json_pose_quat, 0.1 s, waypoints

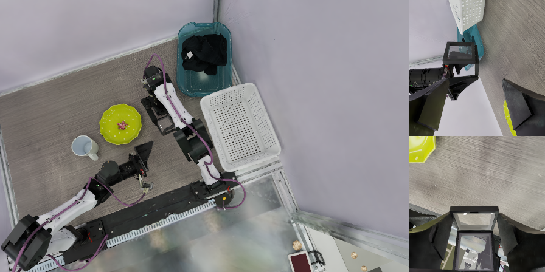R 336 -192 113, -7 29 -95, 16 -94 -30, 69. L 225 -107 140, 16 -93 -33, -6 33 -94, 86. Camera 9 -263 1107, 19 -7 -98, -35 -94 0
{"right": {"position": [0.336, -0.192, 0.113], "rotation": [0.151, -0.985, -0.084, 0.023], "gripper": 0.069}, "left": {"position": [0.225, -0.107, 0.140], "rotation": [0.049, -0.074, 0.813, -0.576], "gripper": 0.086}}

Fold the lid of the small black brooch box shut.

{"right": {"position": [0.335, -0.193, 0.113], "rotation": [0.153, -0.984, -0.088, 0.023], "gripper": 0.067}, "left": {"position": [0.230, -0.151, 0.121], "rotation": [0.048, -0.073, 0.810, -0.579], "gripper": 0.087}}
